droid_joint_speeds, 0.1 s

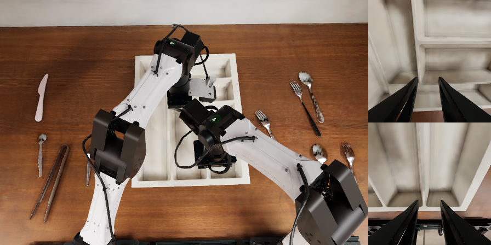R joints 40 100 72 -65 0 37, 231 -55 87, -5 -3 -100, 4 -100 3, 41. L joints -28 134 125 -79 4 62, 408 27 85, -4 -7 -100, -100 -1 4, 41. Camera 30 35 886, 37 -2 -93, -2 -100 1

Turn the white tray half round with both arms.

[-0.59, 0.27, 0.39, -0.16, 0.00, -1.85, 0.55, 0.24, -0.97, -1.42, 0.41, -0.06, -0.96, 0.55]
